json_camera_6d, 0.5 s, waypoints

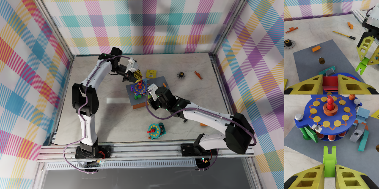R 51 22 911, -49 -19 85, 75 -59 30, 11. L -12 -98 898, 90 34 27, -17 86 -49, 16. Camera 959, -1 -49 -87
{"right": {"position": [0.051, 0.022, 0.911], "rotation": [-0.449, -0.783, -0.430, 0.747, -0.593, 0.301], "gripper": 0.011}, "left": {"position": [-0.012, -0.098, 0.898], "rotation": [0.393, -0.395, -0.830, -0.172, 0.855, -0.489], "gripper": 0.016}}

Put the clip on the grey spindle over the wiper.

{"right": {"position": [0.036, -0.007, 0.893], "rotation": [-0.359, -0.764, -0.536, 0.754, -0.576, 0.317], "gripper": 0.000}, "left": {"position": [-0.013, -0.098, 0.898], "rotation": [0.393, -0.394, -0.831, -0.172, 0.856, -0.488], "gripper": 0.000}}
